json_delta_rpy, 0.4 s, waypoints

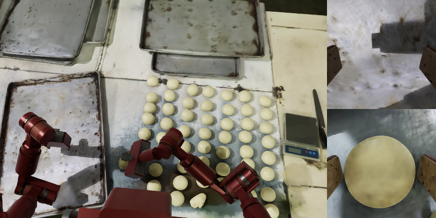R 322 131 17, 5 56 -83, 100 -9 0, 68. L 349 414 64, 4 1 -100, -1 -100 -1, 74. Camera 22 -39 1114, 46 3 -89, 9 -100 2

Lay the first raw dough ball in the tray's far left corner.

{"right": {"position": {"x": -0.7, "y": -0.5, "z": 6.7}, "grip": 1.00}}
